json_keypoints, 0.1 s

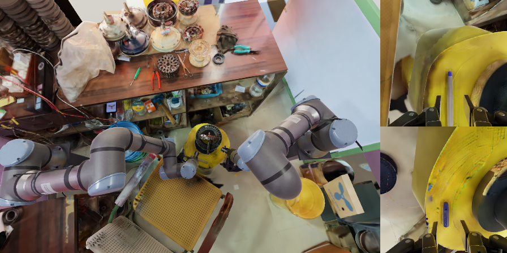R 50 -284 -273, 43 12 -89, 39 87 31, 34. L -2 -66 -275, 32 -16 -93, 83 -42 36, 34. Camera -178 -29 962, 31 -1 -95, -6 -100 0
{"right": {"points": [-2.4, -298.5, -165.8, 39.4, -306.9, -281.2, 60.1, -260.3, -264.6]}, "left": {"points": [-40.4, -47.4, -162.9, 21.1, -77.5, -265.2, -24.1, -54.9, -284.7]}}

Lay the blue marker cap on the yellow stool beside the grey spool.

{"right": {"points": [-11.7, -301.2, -145.9, 29.5, -309.5, -261.5, 50.4, -262.8, -244.8]}, "left": {"points": [-49.2, -44.9, -141.0, 12.3, -75.1, -243.1, -32.6, -52.8, -262.6]}}
